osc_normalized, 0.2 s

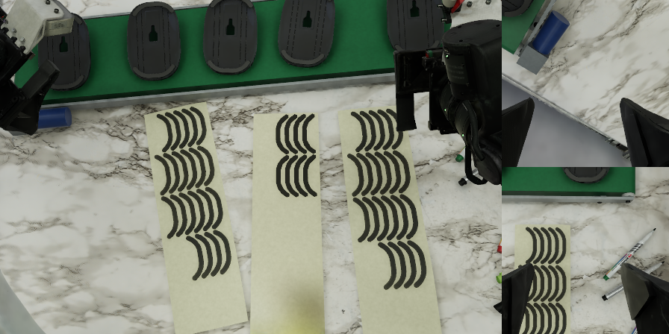R 392 -164 156, 77 7 -63, 11 -99 1, 87. L 384 404 161, 16 -18 -97, -71 -70 1, 87. Camera 4 0 852, 38 10 -92, 4 -99 -9

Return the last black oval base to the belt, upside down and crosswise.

[0.005, 0.001, 0.001, 0.000, 0.000, 0.000, -1.00, 0.000, 0.000, 0.000, 0.000, 0.000, 0.000, -0.99]
